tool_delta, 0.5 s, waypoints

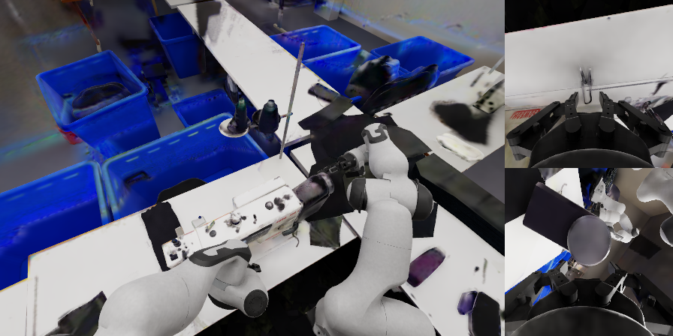R 335 787 539, -89 -1 -46, 24 -87 -44, 85. L -45 960 161, -17 90 41, -94 -2 -34, 44. Camera 1004, 0 81 58, 100 0 0

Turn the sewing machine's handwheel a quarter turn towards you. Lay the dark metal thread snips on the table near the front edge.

R500503517501500500500 L507495517502501498499
